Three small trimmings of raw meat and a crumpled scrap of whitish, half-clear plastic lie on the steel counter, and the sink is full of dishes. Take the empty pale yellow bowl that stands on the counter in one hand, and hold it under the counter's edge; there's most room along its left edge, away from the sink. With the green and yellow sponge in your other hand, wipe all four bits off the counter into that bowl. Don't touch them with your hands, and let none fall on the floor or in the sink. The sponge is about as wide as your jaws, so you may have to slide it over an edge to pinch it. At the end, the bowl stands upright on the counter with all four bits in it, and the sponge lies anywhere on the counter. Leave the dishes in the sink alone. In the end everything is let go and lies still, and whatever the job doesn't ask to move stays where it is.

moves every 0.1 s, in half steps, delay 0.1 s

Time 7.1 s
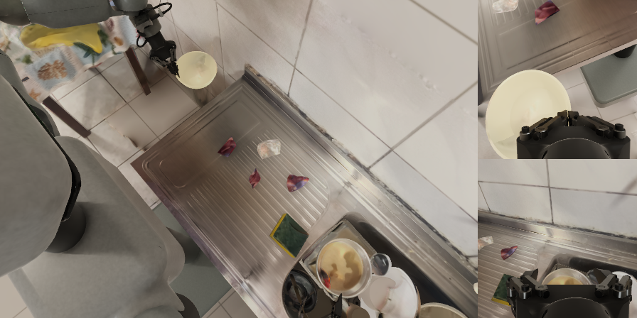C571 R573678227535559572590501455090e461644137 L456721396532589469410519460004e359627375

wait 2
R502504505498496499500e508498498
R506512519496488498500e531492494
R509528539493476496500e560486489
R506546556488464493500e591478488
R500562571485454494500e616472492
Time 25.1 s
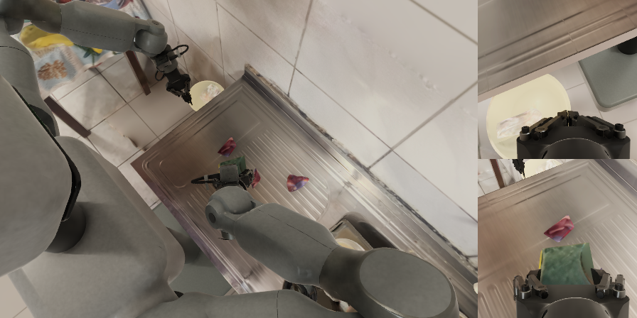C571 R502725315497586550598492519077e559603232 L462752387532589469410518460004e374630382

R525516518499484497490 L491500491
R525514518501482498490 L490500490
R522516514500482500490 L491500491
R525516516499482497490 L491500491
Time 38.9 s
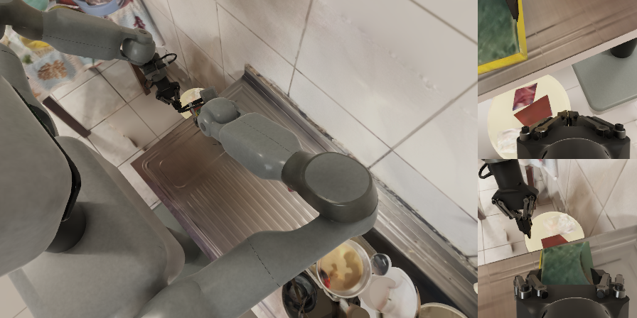C571 R482727366483587547589494544076e548617270 L454752379532589469410519460004e364629378

hold
hold
R507498504e502496496
R532492508504500502490e512494482
R574484515508502502490e526490457
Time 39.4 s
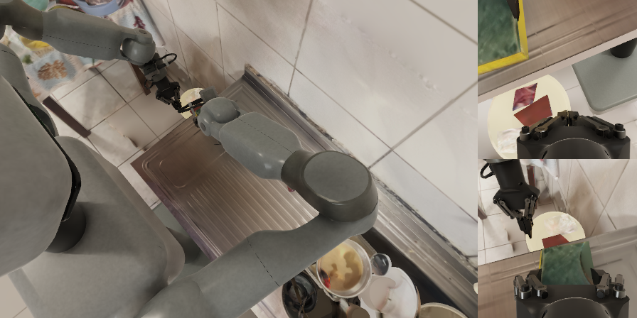C571 R481727366481587546589495545076e549616269 L454752379532589469410519460004e364630378

R617476515512506502490e537486431
R648470507515506501490e544484410
R671468490514502499490e545482392
R688468467514500496490e544484376
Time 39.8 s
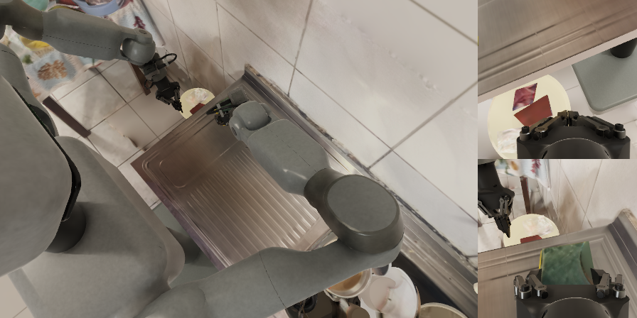C571 R502722368479582554588493546076e555613256 L454752379532589469410519460004e364630378

R694472439512500495490e537488363
R693480408507498495490e529492354
R684490379503496495490e518496348
R668502352498494495490e506502349
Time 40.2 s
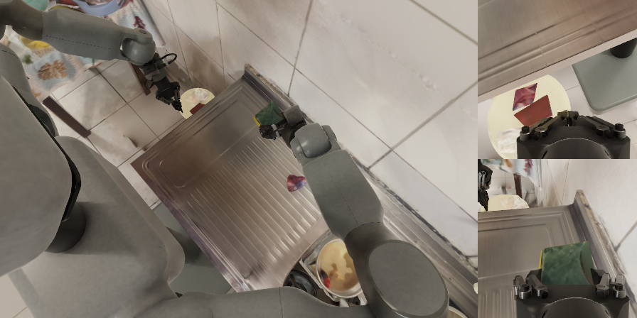C571 R535717354477579557585487551076e561611230 L454752379532589469410519460004e364630378

R646514331493494496490e495510354
R622524320488496496490e485514363
R599530321488496498490e478518377
R571530334486496501490e475520395
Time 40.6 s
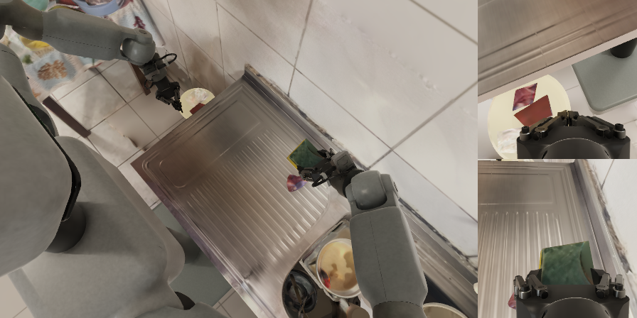C571 R560721320475583550579488560076e560613204 L454752379532589469410519460004e364630378

R553530356486498501490e476520414
R536522392490498501490e480516437
R522514434e487510461
R512504474e493504483
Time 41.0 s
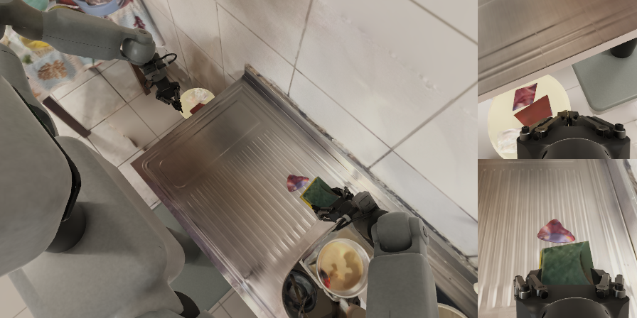C571 R568727294472587541577494563076e557616189 L454752379532589469410519460004e364630378

R505500491
hold
hold
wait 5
R486514506498502499490
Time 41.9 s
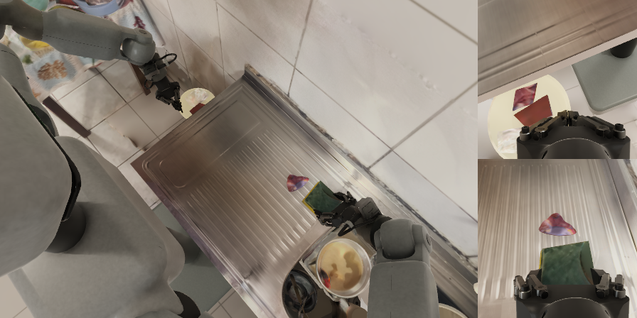C571 R569727292473587542578494563076e556616187 L454752379532589469410519460004e364630378

R469528511498504499490
R467530510
R477524508
R478514520
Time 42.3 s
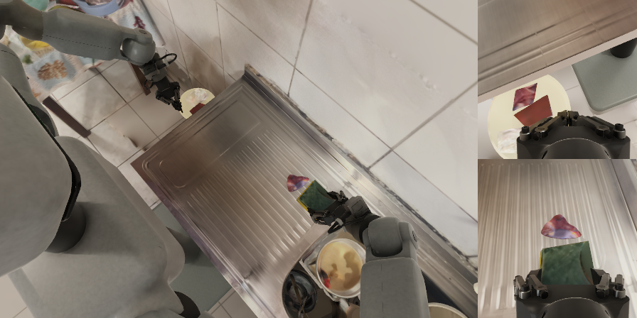C571 R565731294474587542579494561076e556617188 L454752379532589469410519460004e364630378

R469506529
R453502541
R444502549
R438502553
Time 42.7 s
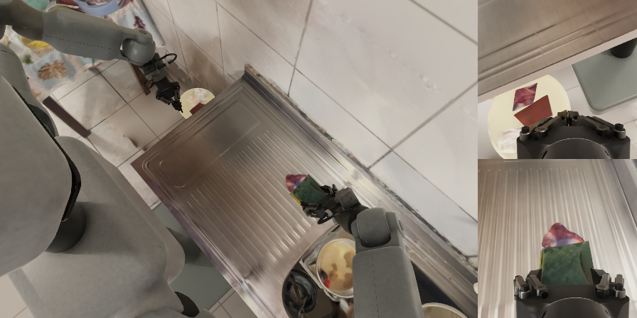C571 R560732300475587542579494561076e558617192 L454752379532589469410519460004e364630378

R455502537
R456504535
R451502544
R438502553
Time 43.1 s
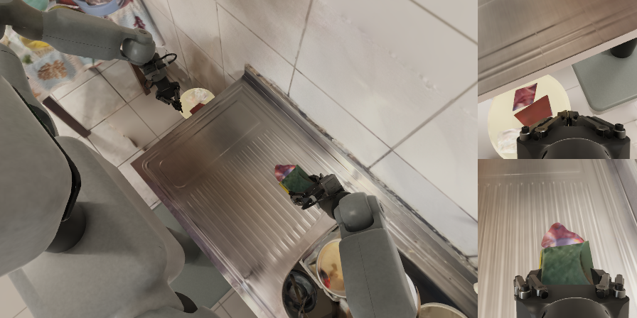C571 R551732308475587542579494561076e560616198 L454752379532589469410519460004e364630378

R453502536
R453504536
R450504546
R438502553
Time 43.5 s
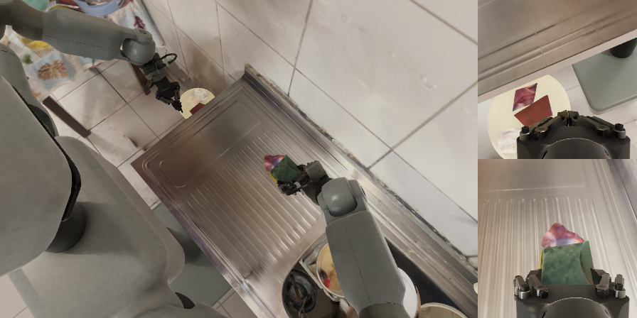C571 R542732317475587542579494560076e562616206 L454752379532589469410519460004e364630378

R453502536498498504490
R451504535
R450504546
R439502554
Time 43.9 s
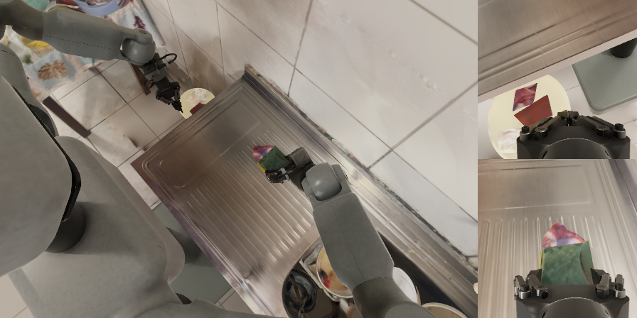C571 R533732325474587542580495560076e563617215 L454752379532589469410519460004e364630378

R453502536
R453502536e497492555
R448502545e496490566
R440502552
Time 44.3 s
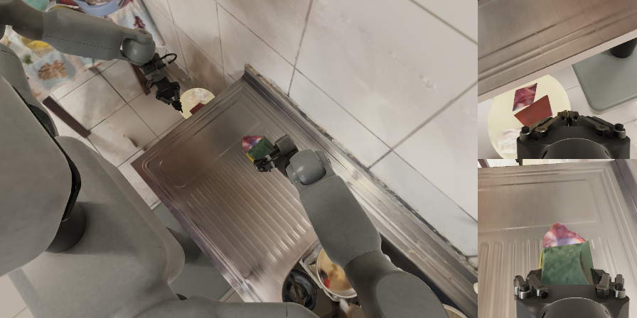C571 R524732334473587542580496560075e563617225 L454752379532589469410519460004e364630378

R458502536
R457502538
R453502545e486492568
R439502554e481488581
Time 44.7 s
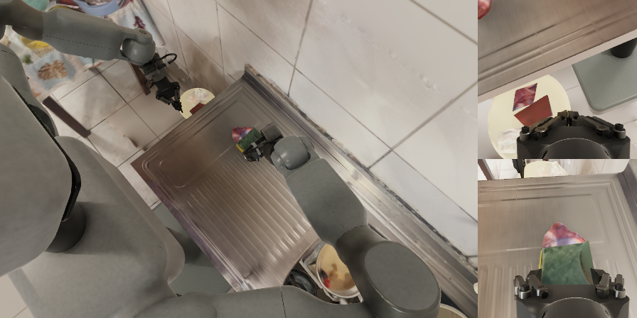C571 R516732342473587542580496560075e562617236 L454752379532589469410519460004e364630378

R458502536
R459502537
R452502547
R439502554e472492578
